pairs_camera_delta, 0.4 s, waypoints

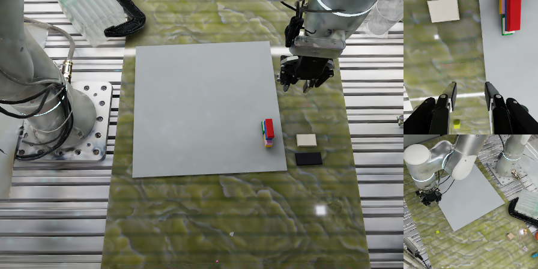R 232 -116 848, 0 37 93, -100 -8 3, 38. Camera 827, -1 -36 -93

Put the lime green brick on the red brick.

position x=+49 y=-129 z=+80 rotation rx=+0.3 ry=-0.4 rz=-2.6 grip=-1
